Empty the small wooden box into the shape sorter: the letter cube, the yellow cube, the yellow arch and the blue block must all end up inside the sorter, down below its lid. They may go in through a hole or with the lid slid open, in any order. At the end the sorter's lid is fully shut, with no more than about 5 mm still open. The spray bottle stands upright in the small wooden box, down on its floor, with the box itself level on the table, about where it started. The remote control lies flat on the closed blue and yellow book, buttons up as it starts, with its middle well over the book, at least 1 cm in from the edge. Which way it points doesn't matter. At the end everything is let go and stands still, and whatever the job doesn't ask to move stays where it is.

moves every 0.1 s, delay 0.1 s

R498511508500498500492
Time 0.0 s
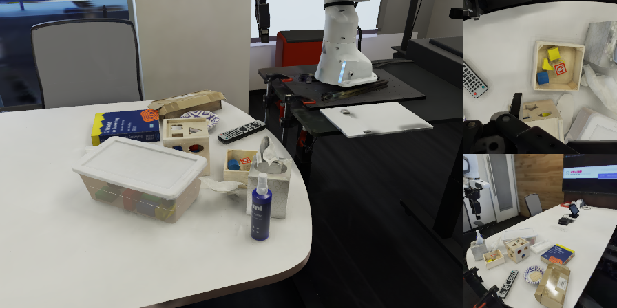C531 R524598555511599489501489401088e609485625

R495522516501497500492
R490542529501491501494
R484557541502487502500
R481570550503481502500
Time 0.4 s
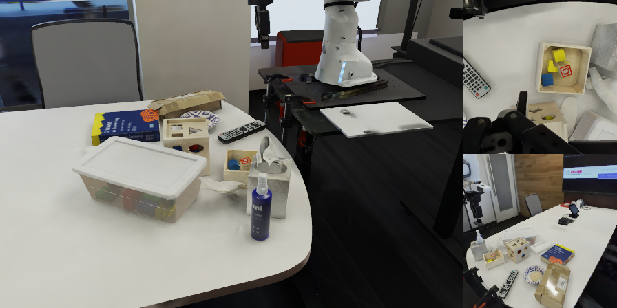C531 R524604559511599490505490401080e606485625

R480576553503478502500
R480578553504474502500
R480579552504473502500
R480579550504472502500
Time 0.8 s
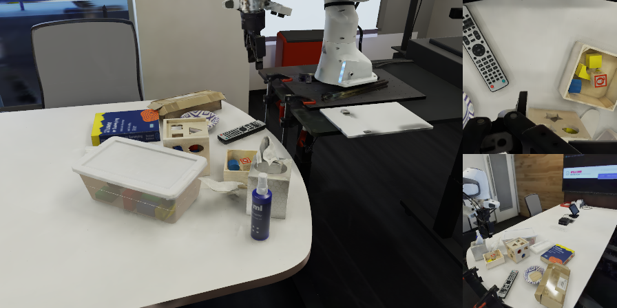C531 R519625575509600496527494404080e594485621

R480580549504472501500
R480581549503474501500
R480583548503476501500
R481586547502482500500
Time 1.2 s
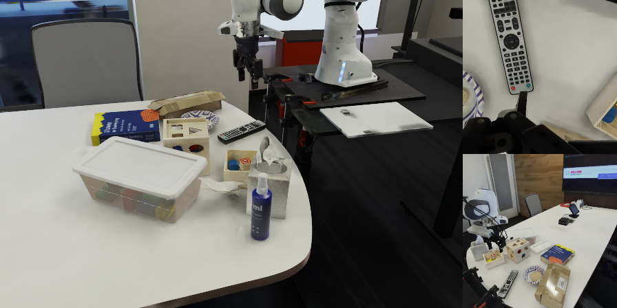C531 R515647590506600503551499414080e572489616

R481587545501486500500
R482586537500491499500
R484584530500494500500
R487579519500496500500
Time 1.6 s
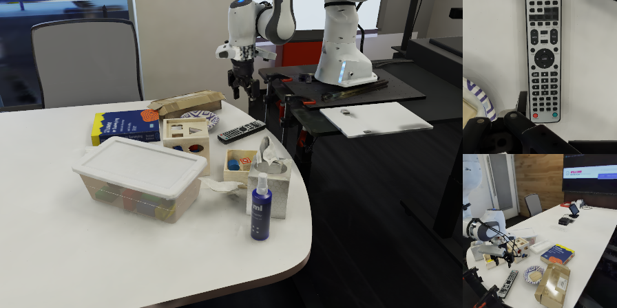C531 R512669603506600505561500421080e547501613

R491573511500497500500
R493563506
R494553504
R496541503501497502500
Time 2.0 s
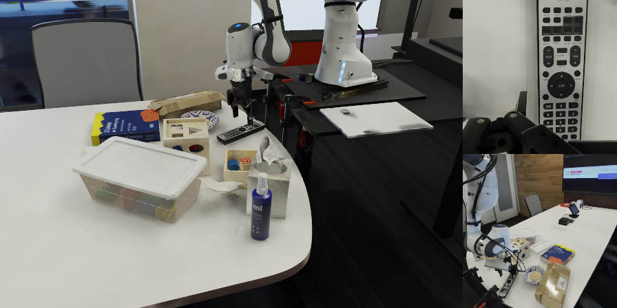C531 R512688606508600504562499421080e531518609

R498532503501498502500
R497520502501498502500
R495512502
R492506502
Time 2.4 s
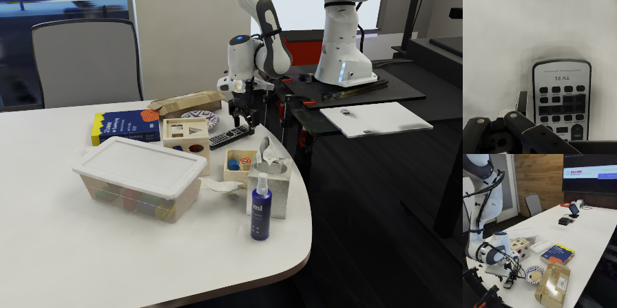C531 R514697606508600504563499422080e525527607

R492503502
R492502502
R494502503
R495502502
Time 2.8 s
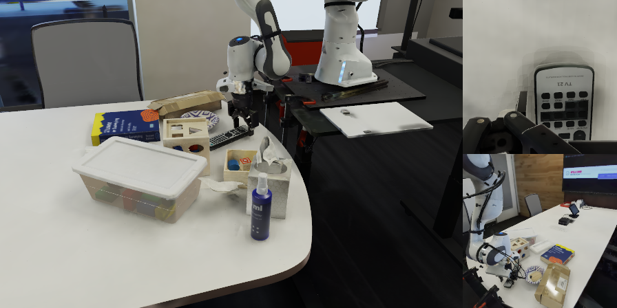C531 R513698606507600505563499422080e525528606

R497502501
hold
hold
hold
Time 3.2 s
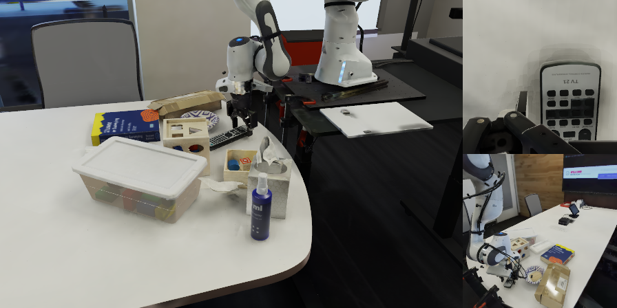C531 R512698607506600505564500423080e525529605

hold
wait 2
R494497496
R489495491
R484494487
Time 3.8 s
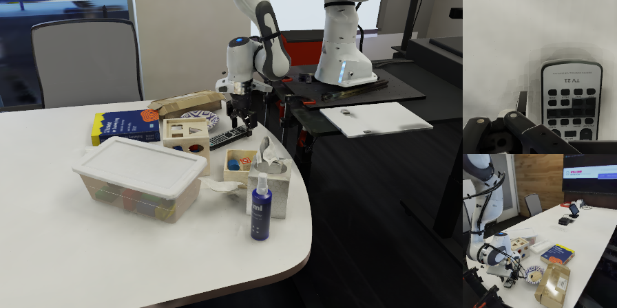C531 R511698606505600505564501423080e525529605

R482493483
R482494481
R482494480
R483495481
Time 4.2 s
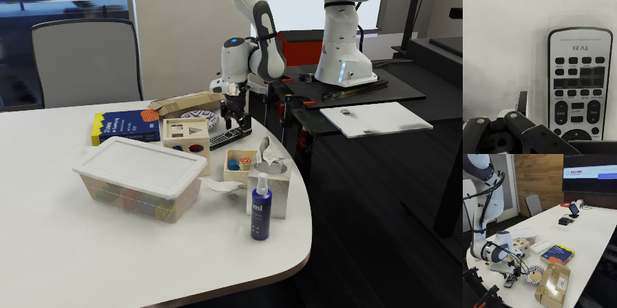C531 R505698603504600505564501423080e525529605

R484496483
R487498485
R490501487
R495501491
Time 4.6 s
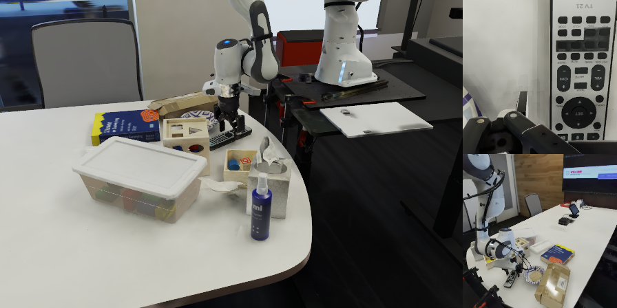C531 R499698598504600505564501423080e525529604

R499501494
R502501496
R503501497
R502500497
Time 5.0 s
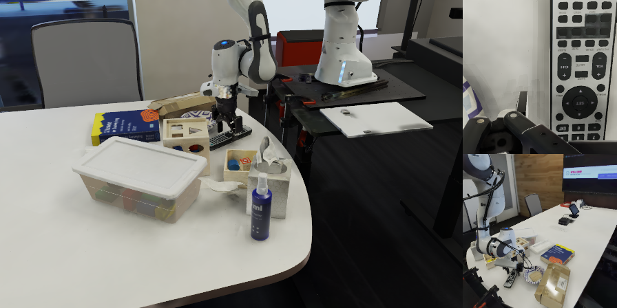C531 R498698597504600505564501423080e525529604

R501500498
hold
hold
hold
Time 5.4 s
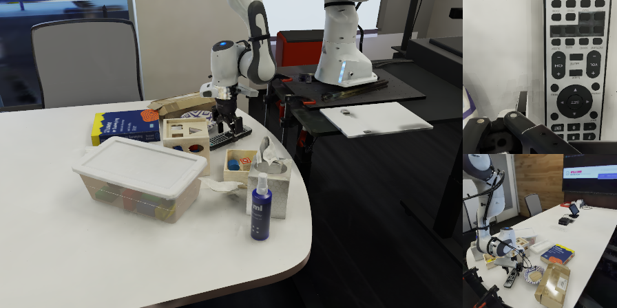C531 R499698596506600506563501423080e525529603

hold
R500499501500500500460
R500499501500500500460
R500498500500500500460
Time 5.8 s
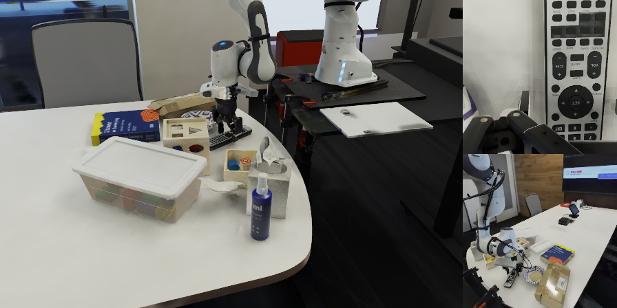C531 R499698597506600506563501422071e525529604

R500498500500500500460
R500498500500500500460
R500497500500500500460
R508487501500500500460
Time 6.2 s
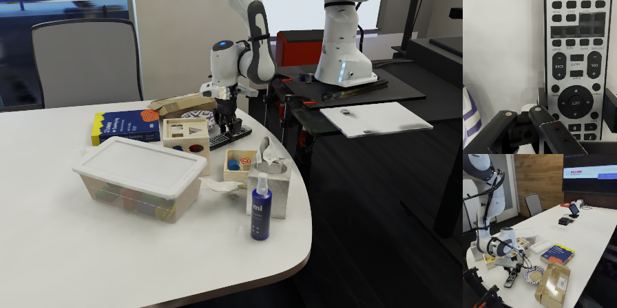C531 R499698597506600506563501422049e525529604

R516477502500500500460
R514467509500502500490
R510459516500505500490
R487452522500512501490
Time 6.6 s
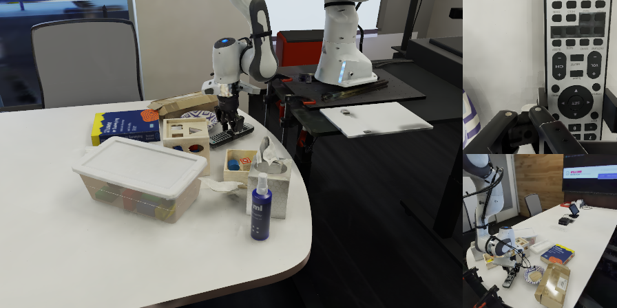C531 R501695597506600505562500422049e527526605

R466449526500519501490
R444449524500528501490
R430452520499534500490
R422460513499538500490
